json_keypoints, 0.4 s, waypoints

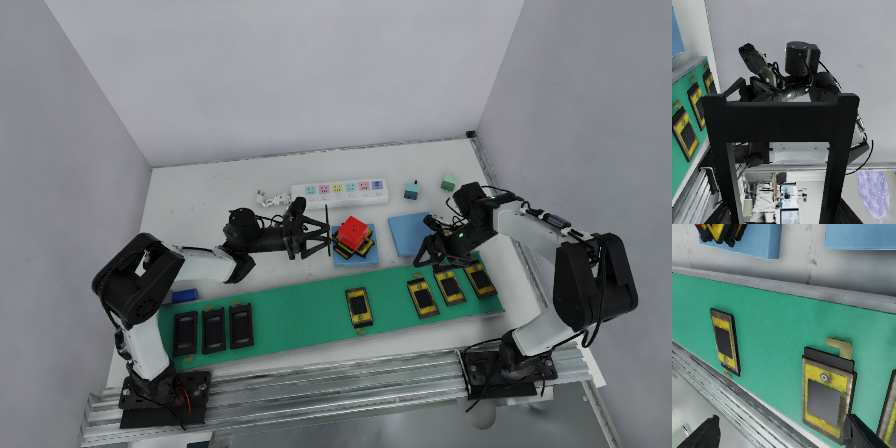R 236 -239 119, -10 61 -79, 12 -78 -61, 71. L 280 12 215, 1 -100 1, 0 1 100, 56. Camera -180 -6 967, 55 -1 -84, -6 -100 -3
{"right": {"points": [247.2, -311.7, 214.0, 230.4, -203.3, 147.3, 240.9, -274.6, 91.3]}, "left": {"points": [279.0, 132.1, 214.2, 280.6, 12.5, 253.4, 280.3, 11.8, 177.1]}}

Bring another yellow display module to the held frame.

{"right": {"points": [246.9, -342.5, 214.2, 231.7, -255.2, 121.3, 249.5, -337.5, 85.9]}, "left": {"points": [277.3, 132.1, 214.4, 280.3, 12.4, 245.8, 280.5, 11.9, 184.7]}}
